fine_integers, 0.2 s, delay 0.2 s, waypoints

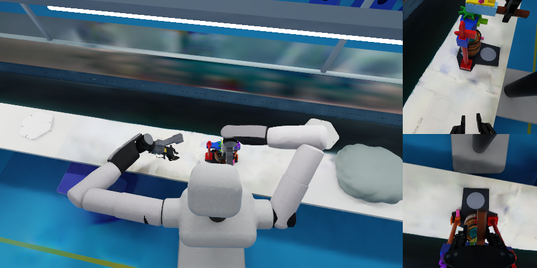R 311 -60 211, 0 0 -100, 0 100 0, 33. L 354 212 164, 12 -48 -87, -97 -24 -1, 23. Camera -113 34 1297, 47 3 -88, 2 -100 -2
31101,-5961,21138,-36,-31404,-35,3348,35403,21250,16383,21706,-17109,5889,2286

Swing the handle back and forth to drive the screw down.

31022,-6334,22092,28,-31390,15,3306,35555,20846,16261,21768,-16846,6167,6276
